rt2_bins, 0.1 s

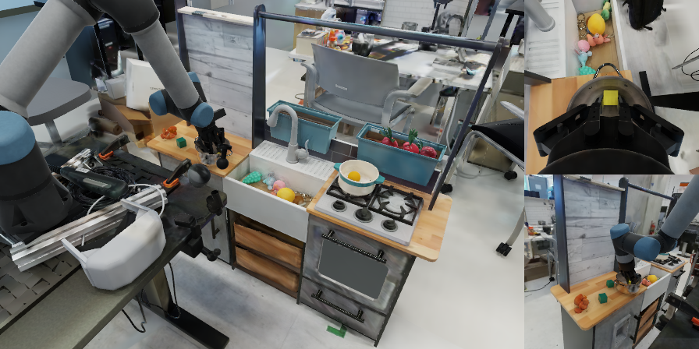R 594 -36 30, -4 -40 -91, -99 10 0, 27. Camera -203 -747 758, 66 43 -62, 54 -84 0

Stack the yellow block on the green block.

0 128 130 133 128 128 128 254
